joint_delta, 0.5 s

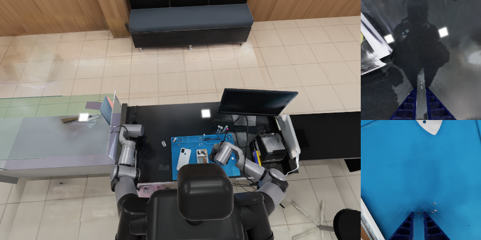R joints -31 -48 44 -112 -43 87 -15, 299 -214 13, 13 -5 -99, -34 -94 0, 14. L joints -46 30 -10 -55 36 90 14, 442 294 9, 0 0 -100, 94 -34 0, 14. Camera 30 36 1225, 45 -1 -89, -5 -100 -1

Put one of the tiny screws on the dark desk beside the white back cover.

R500500500501498501500499 L500502500496502504499499
